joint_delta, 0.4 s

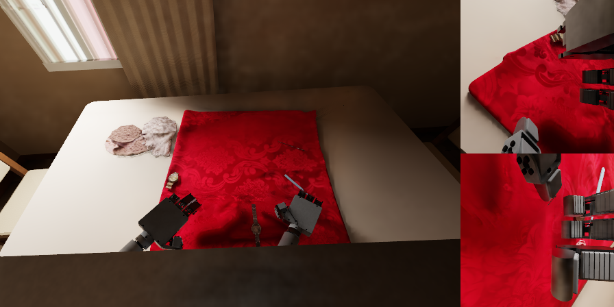R joints -100 117 -144 41 69 104 117, 363 -249 16, 28 1 -96, -39 91 -11, 14, tips -60 -78 126, -61 -97 121, -37 -113 120, -6 -90 63. L joints -45 -107 -99 109 -96 -56 -41, 297 172 94, 3 6 -100, 97 -24 1, 84, tips -58 67 139, -76 159 130, -55 188 129, -11 105 32. Torso joints 118. Base. Camera 55 3 775, 62 -1 -78, -3 -100 -2

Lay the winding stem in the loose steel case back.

R485480479560499498462503t500500500i500500500m500500500r500500500 L506500503524512503479503t500500500i500500500r500500500 T488 B500500500
